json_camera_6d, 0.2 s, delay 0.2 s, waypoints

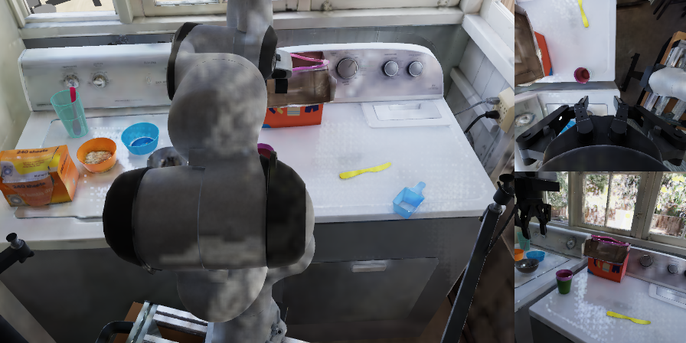R -19 -114 1008, -2 62 78, 1 78 -62, 53. Camera 959, -1 -68 -73
{"arm": {"position": [-0.019, -0.114, 1.008], "rotation": [1.000, -0.001, 0.023, 0.015, 0.783, -0.622], "gripper": 0.053}}

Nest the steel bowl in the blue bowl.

{"arm": {"position": [-0.116, -0.088, 1.061], "rotation": [0.933, -0.248, 0.262, 0.352, 0.784, -0.511], "gripper": 0.036}}
